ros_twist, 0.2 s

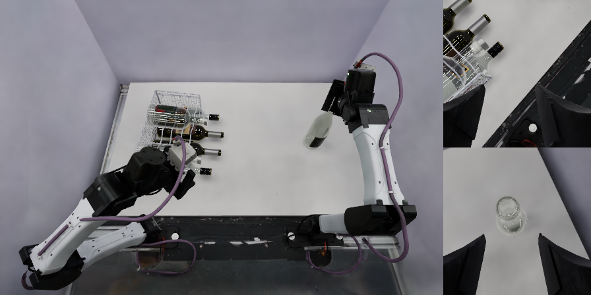R 368 -356 316, 75 -32 -57, -38 -92 1, 65. L 137 151 276, 54 -61 -58, -75 -66 -1, 66. Camera -158 46 961, 49 -1 -87, -1 -100 0

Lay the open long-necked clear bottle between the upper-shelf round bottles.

right_twist: {linear: {x: 0.029, y: -0.010, z: -0.031}, angular: {x: 0.00, y: 0.00, z: 0.00}}
right_gripper: {position: 0.065}
left_twist: {linear: {x: 0.000, y: 0.000, z: 0.000}, angular: {x: 0.00, y: 0.00, z: 0.00}}
left_gripper: {position: 0.066}
